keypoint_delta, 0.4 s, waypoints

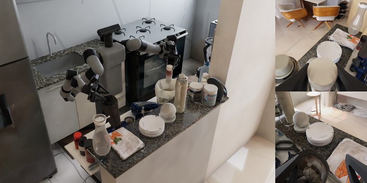R -183 903 1274, 93 34 -12, -13 1 -99, 66. L 199 835 1483, -23 34 -91, -97 -2 24, 39. Camera 1284, 0 56 83, 100 0 0

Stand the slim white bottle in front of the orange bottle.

R571487516483502548518500538 L456495460490500514411498523
